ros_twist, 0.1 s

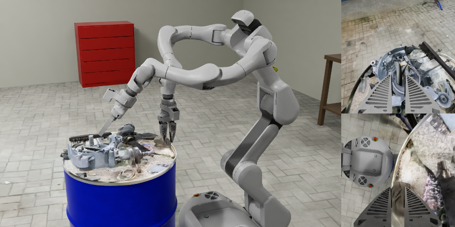R 403 -51 39, 0 -1 -100, 99 13 0, 33. L 758 3 162, 55 -19 -81, -42 -90 -7, 33. Camera 1021 1686 865, -32 -88 -34, -94 34 0

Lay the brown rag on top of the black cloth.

right_twist: {linear: {x: 0.004, y: 0.002, z: 0.005}, angular: {x: 0.00, y: 0.00, z: 0.00}}
right_gripper: {position: 0.028}
left_twist: {linear: {x: 0.000, y: 0.000, z: 0.000}, angular: {x: 0.00, y: 0.00, z: 0.00}}
left_gripper: {position: 0.034}
